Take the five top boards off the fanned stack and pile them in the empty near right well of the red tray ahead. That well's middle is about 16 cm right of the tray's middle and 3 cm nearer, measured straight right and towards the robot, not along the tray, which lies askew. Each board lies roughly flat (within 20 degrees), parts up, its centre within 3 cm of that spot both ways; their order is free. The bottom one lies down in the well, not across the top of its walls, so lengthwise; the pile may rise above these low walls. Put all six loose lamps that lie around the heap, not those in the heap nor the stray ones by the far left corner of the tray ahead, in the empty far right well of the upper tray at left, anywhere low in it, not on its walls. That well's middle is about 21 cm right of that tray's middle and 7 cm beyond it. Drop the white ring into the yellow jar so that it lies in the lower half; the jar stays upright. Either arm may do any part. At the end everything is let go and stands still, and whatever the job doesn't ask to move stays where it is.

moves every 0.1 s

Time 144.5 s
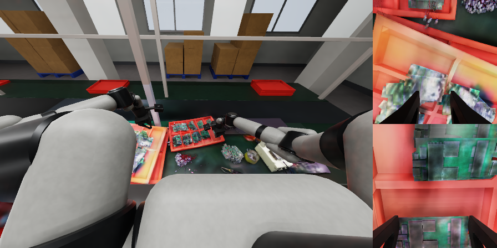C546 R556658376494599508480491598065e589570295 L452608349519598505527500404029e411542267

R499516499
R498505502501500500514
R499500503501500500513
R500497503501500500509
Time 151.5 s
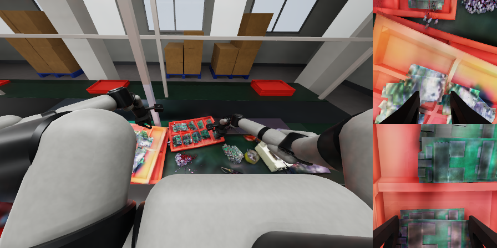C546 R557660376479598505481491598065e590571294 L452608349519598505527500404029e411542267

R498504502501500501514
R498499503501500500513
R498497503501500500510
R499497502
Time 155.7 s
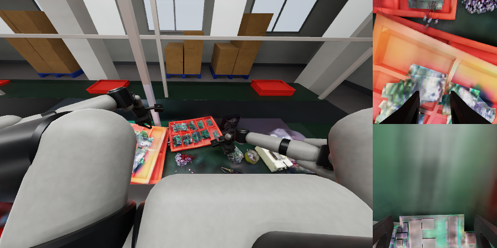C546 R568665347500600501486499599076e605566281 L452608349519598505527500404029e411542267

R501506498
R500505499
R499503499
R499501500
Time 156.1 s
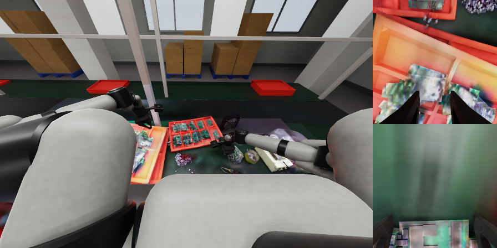C546 R568666346500600500487500599076e605567281 L452608349519598505527500404029e411542267

R500500500500500500481
R500500500500500500481
R500500500500500500490
R500500500500500500493
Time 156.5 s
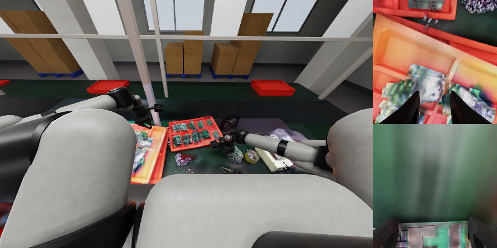C546 R568667346500600500487500599065e605567281 L452608349519598505527500404029e411542267

R500499500500500500493
R500499500500500500493
R500490499
R500480498
R500464499500499503490
R506452501500499503490
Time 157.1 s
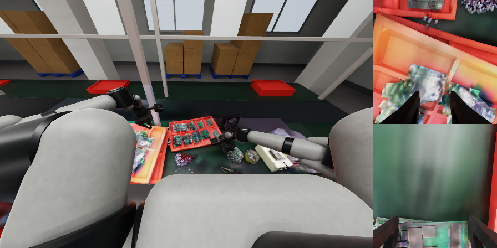C546 R566658347496600501485498599065e607563281 L452608349519598505527500404029e411542267

R498461521501498506504
R487474542502497508500
R478489555503498509490
R468495555502497510490
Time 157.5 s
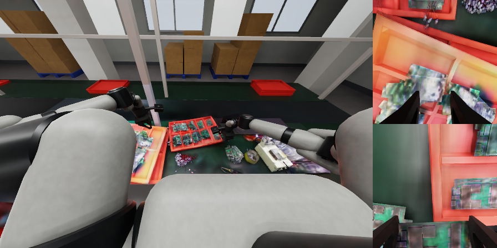C546 R562649364486599505483493598065e604562285 L452608349519598505527500404029e411542267

R472503545501497509504
R478506536501497507500
R487517519500498503490
R492525507
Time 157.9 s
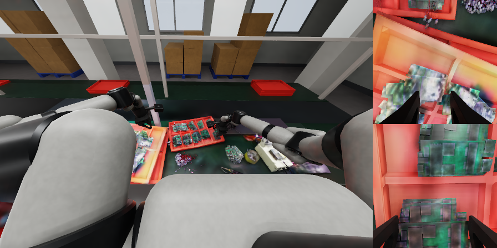C546 R556654376479598506481490598065e593569293 L452608349519598505527500404029e411542267

R494522500499499500504
R497516499
R498507500500500501514
R499501501501500501512
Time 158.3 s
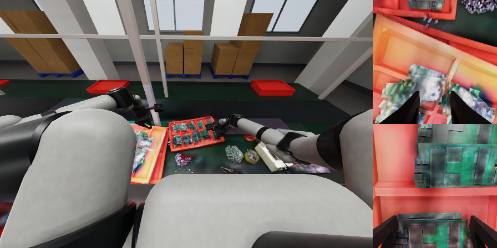C546 R555659376479598505480490598072e589571294 L452608349519598505527500404029e411542267

R499499500500500500509
hold
hold
hold
R502481496
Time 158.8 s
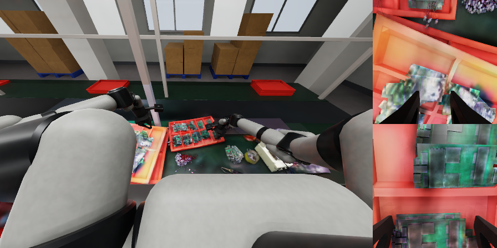C546 R555659376478597506480490598076e590571294 L452608349519598505527500404029e411542267

R504463492
R518469473498505495500
R535485456496512489500
R538500439494513487500
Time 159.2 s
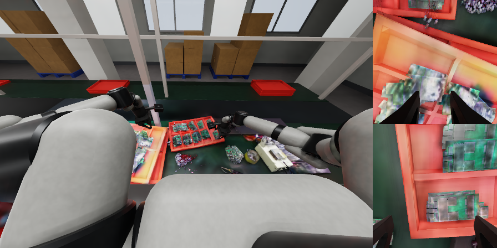C546 R559648365486599505488493599076e602563287 L452608349519598505527500404029e411542267

R537503436494512488500
R531502449496510491500
R526504461497509492500
R517516475497506495500
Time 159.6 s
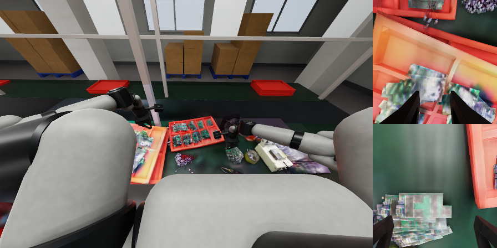C546 R570650347499600502501498600076e610558279 L452608349519598505527500404029e411542267

R507527485498502499500
R504528492
R499523496
R497514499
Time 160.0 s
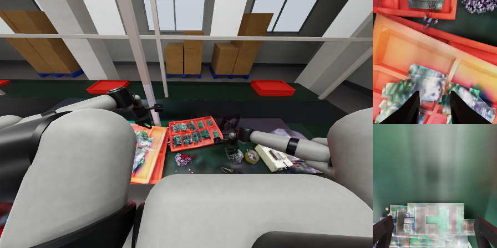C546 R572660343499600499502501600076e609563278 L452608349519598505527500404029e411542267

R499509501
R500506501
R501504501
R500502501
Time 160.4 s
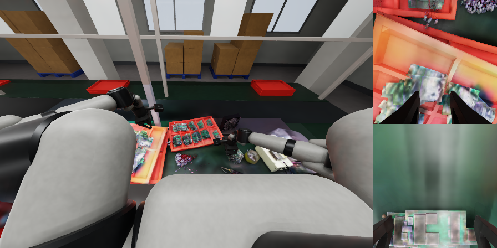C546 R571662343499600499502501600076e608564279 L452608349519598505527500404029e411542267

hold
hold
R501499502
R501499502
hold
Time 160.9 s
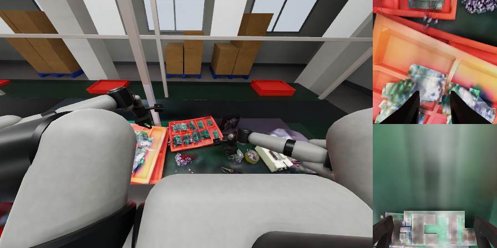C546 R571662344499600500502500600076e608565279 L452608349519598505527500404029e411542267

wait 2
R501502500
R500505500500500499500
R500506499
R499505498
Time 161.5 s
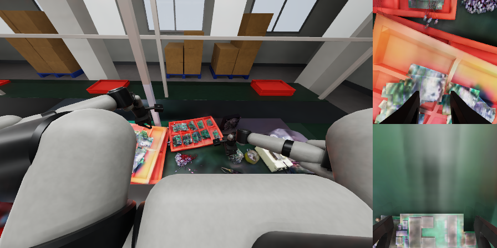C546 R571664344500600500502500600076e607566279 L452608349519598505527500404029e411542267

R500506498
R500506498
R499504499
R499502500
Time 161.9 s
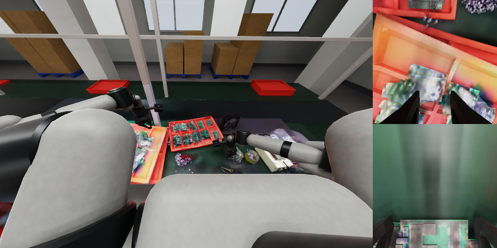C546 R571666344500600500502500600076e606567279 L452608349519598505527500404029e411542267

R500501500
R500501500500500500481
R499501500500500500481
R499500500500500500490
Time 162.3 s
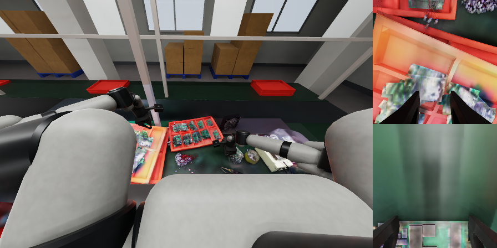C546 R571666344500600500502500600065e606567279 L452608349519598505527500404029e411542267

R500499500500500500493
R500499500500500500493
R500499500500500500493
R501489499
R501480498500499501490
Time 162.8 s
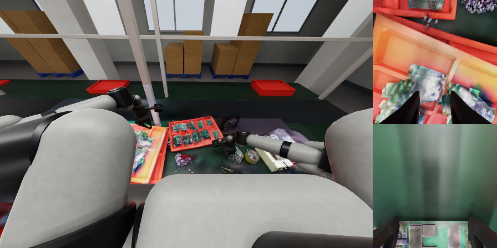C546 R570665344499600501501499600065e607566279 L452608349519598505527500404029e411542267

R500463499501497502490
R504451501501496503504
R493461523502493506500
R483478544502491508490
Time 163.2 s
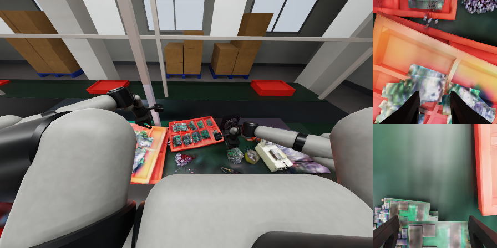C546 R569650350493600503494496600065e610559279 L452608349519598505527500404029e411542267

R472491556503491509490
R462495557503490509504
R467500549502492508500
R473502540502493507490
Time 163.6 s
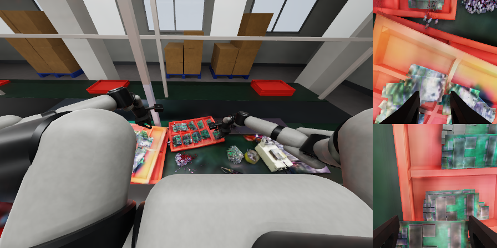C546 R558650371481598506483491598065e599566289 L452608349519598505527500404029e411542267

R483514523501496504490
R490524510500498501504
R494522502
R495517498499500501490
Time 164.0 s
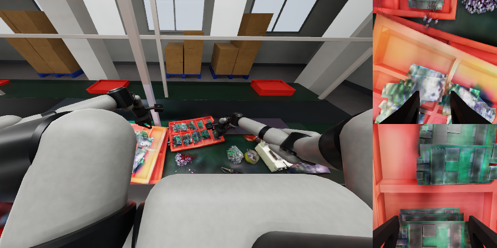C546 R555658376479598506480490598065e591570294 L452608349519598505527500404029e411542267

R497507500500500501514
R499501501500500500513
R500499501500500500509
hold
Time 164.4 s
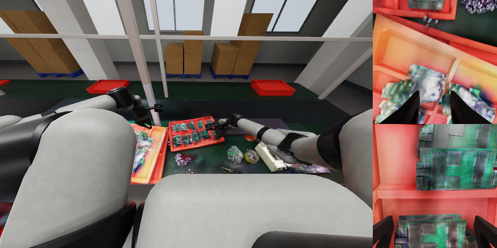C546 R555659376478597506480490598076e590571294 L452608349519598505527500404029e411542267

hold
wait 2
R501482496
R503466493
R515471476498505496500
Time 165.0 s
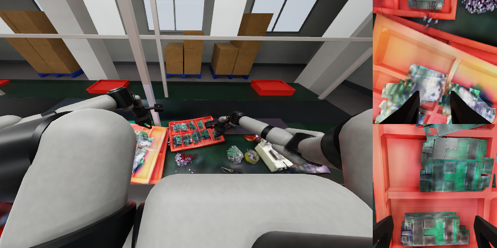C546 R553651374478597507481489598076e595568291 L452608349519598505527500404029e411542267

R529487460496511491500
R532500444494513490500
R531504440495513491500
R530501444496512491500
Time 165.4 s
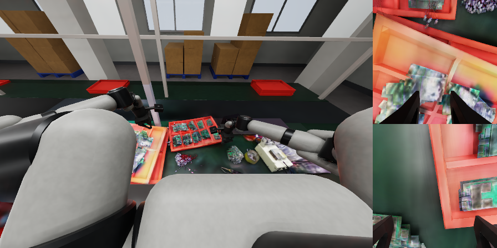C546 R564648355491599505496495600076e607561282 L452608349519598505527500404029e411542267

R529500446495512491500
R523504457496510494500
R518508465497507496500
R511519477497504497500
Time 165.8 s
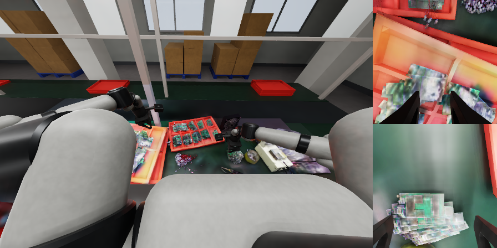C546 R572650342499600502508498600076e612557276 L452608349519598505527500404029e411542267

R505527485497502499500
R501527493
R497523495
R497515497
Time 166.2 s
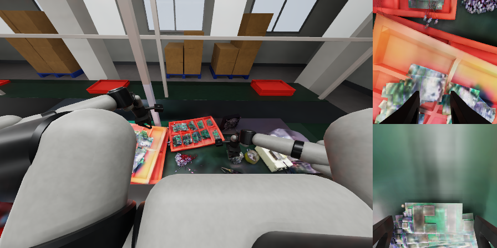C546 R573660338500600500509500600076e611562276 L452608349519598505527500404029e411542267

R498510498
R499506500
R499504500
R499502500
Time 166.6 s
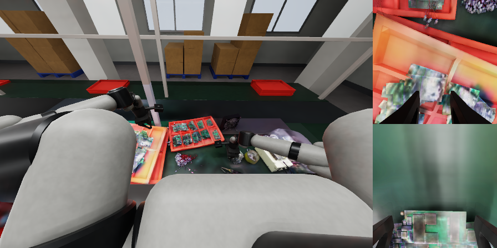C546 R573662338500600499509501600076e610563276 L452608349519598505527500404029e411542267

hold
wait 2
R499503500500498500500
R499506500501497500500
R499505499
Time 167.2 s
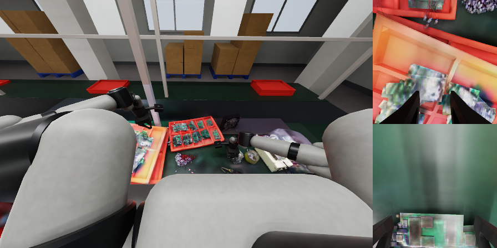C546 R573663339500600501507499600076e610564276 L452608349519598505527500404029e411542267

R499505498
R499506498
R499506498
R499505498
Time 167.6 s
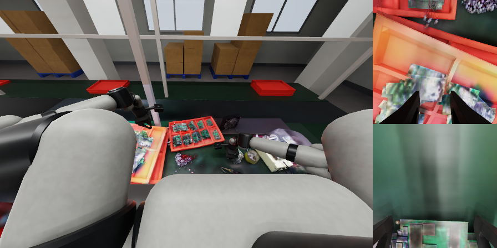C546 R572665338500600500507500600076e609565276 L452608349519598505527500404029e411542267

R499502500
R500501500
R500501500500499500482
R500501500500499500482
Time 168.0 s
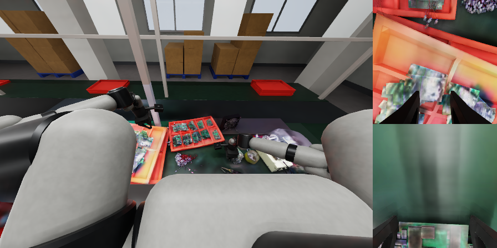C546 R572666338500600500506500600066e609566276 L452608349519598505527500404029e411542267

R500500499500500500490
R500500499499500500493
R500500499499500500493
R500500499500500500493
R500491498
R500482497
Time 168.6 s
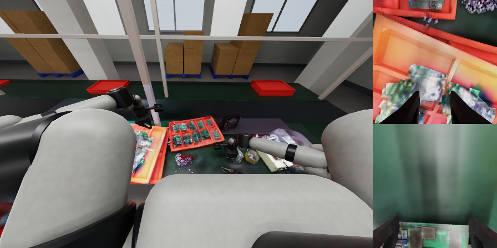C546 R571665339499600501505499600065e609565276 L452608349519598505527500404029e411542267

R501467498500498501490
R505457499501496502490
R497462518502493503504
R488473535502491504500
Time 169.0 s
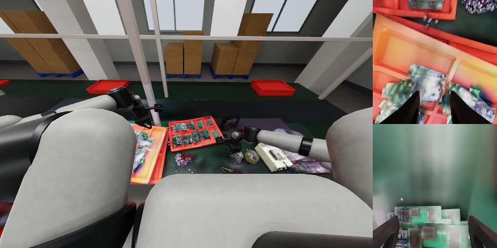C546 R570652342495600502498498600065e612557276 L452608349519598505527500404029e411542267

R478486550503491505490
R471491557504491506490
R471497556503492505504
R470498553502492505500
